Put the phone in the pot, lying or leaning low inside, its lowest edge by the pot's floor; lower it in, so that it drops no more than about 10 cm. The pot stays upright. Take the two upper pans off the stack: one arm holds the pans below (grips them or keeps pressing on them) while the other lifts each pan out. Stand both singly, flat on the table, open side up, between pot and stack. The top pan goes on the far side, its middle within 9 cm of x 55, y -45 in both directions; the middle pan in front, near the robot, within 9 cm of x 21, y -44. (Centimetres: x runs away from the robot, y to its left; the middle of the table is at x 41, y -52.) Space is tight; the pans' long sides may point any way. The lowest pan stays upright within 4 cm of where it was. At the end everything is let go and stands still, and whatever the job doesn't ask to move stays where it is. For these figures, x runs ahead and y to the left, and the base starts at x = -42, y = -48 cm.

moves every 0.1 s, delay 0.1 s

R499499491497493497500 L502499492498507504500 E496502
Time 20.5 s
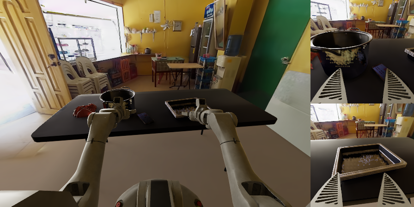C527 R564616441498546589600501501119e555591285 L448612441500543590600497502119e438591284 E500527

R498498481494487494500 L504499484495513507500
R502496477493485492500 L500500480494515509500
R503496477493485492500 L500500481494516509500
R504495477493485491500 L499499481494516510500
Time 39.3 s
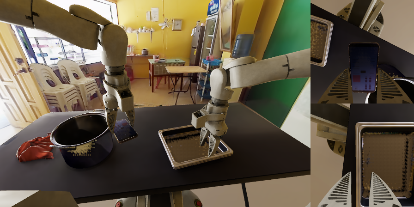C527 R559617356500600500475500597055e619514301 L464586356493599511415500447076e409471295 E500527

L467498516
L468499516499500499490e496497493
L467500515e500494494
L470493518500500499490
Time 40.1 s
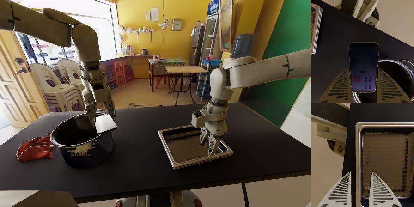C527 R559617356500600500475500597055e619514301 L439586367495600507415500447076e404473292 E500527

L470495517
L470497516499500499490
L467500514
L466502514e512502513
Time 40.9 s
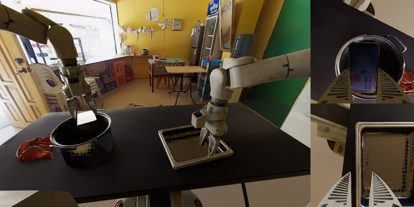C527 R559617356500600500475500597055e619514301 L414586379497600505415500447076e410476300 E500527

L481517507e511513518
L486522504e510512515
L493526503
L494532501
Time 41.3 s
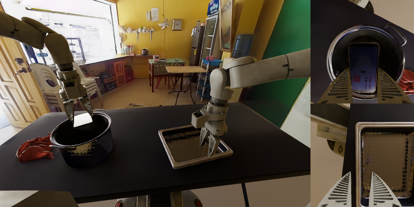C527 R559617356500600500475500597055e619514301 L408591382498600504415501447076e413480306 E500527

L496536499
L498536499
L499536499
L498536499
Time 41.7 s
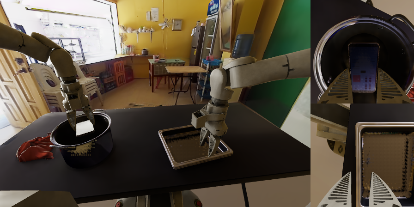C527 R559617356500600500475500597055e619514301 L407605382498600504415500448076e412486309 E500527

L498537499
L498537499
L498534499
L498529499e496518505
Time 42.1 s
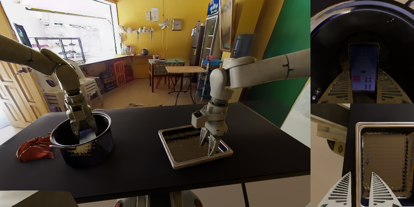C527 R559617356500600500475500597055e619514301 L407619382498600504415500448076e412492312 E500527

L498523500e496516504
L495515498
L496512499
L497511502
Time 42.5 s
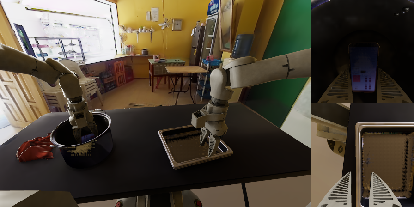C527 R559617356500600500475500597055e619514301 L408627381498600503415500448076e411497313 E500527

L497512501
L497509501
L497508502
L497507502
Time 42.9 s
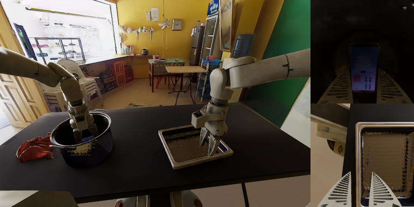C527 R559617356500600500475500597055e619514301 L407630381498600503415500447076e411498314 E500527

L497507502
L497507502
L497505502
L497503502500500500525
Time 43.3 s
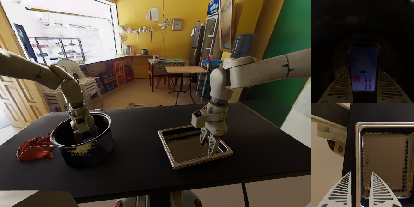C527 R559617356500600500475500597055e619514301 L407633381498600503415500448076e411500315 E500527

L498501502500500500525
L499501500500501501523
L500501500500501501505
hold
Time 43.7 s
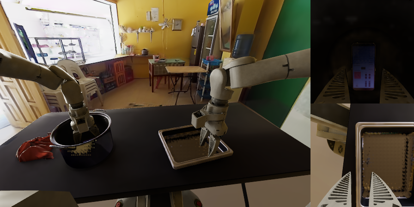C527 R559617356500600500475500597055e619514301 L407634382499600503415500448098e412501315 E500527

L498500501
L498500501
hold
hold
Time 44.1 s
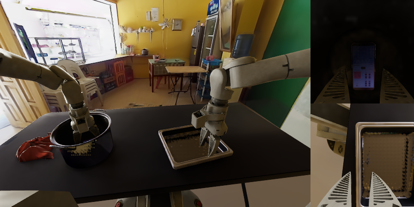C527 R559617356500600500475500597055e619514301 L407634382498600503415500448098e411500315 E500527

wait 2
L500477500
L500454500
L503441500
L502440499
L503440499
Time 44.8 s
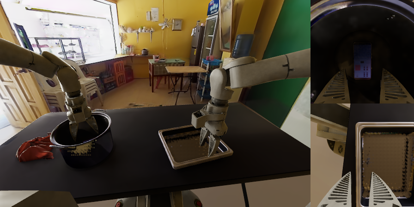C527 R559617356500600500475500597055e619514301 L406617382497600503415499448098e411492311 E500527

L503440500e497477486
L504445500501500498500e499479487
L507451498
L513462495501501497496
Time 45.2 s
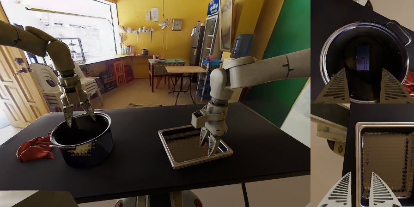C527 R559617356500600500475500597055e619514301 L407595381498600503415500447098e410484306 E500527

L520471493502502495500
L526485488501503494491
L531493487502503493494e497485485
L534498486502502492490e495487484
